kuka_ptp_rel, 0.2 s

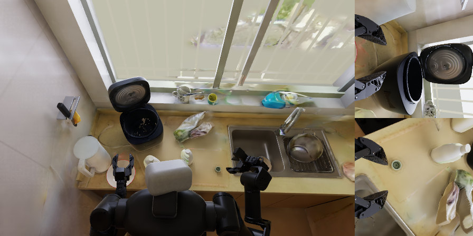R joints 15 -30 -25 -128 30 39 93, 347 -370 103, 34 38 -86, 82 -56 7, 65. L joints 52 9 4 -152 5 21 14, 354 285 185, 96 15 -24, 12 -98 -14, 64. Camera -91 -36 1322, 53 1 -85, 3 -100 1

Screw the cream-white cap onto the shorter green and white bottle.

R: PTP_REL {A1 -0.85, A2 -6.57, A3 7.90, A4 1.52, A5 -1.96, A6 -0.94, A7 -0.47}
R: GRIP(60.3)
L: PTP_REL {A1 -8.99, A2 1.34, A3 -5.50, A4 -1.93, A5 -2.25, A6 9.86, A7 8.57}
L: GRIP(58.3)
